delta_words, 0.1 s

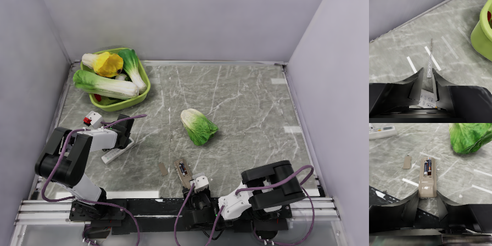R 49 951 283, -38 32 87, 92 0 40, 49. L -333 926 466, -77 50 40, 49 6 87, 26. Camera 969, 2 86 51, 100 -3 0

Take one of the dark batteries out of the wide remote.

R right 0 tipaway 0 close 11 L right 17 up 22 away 2 cw 1 tipright 2
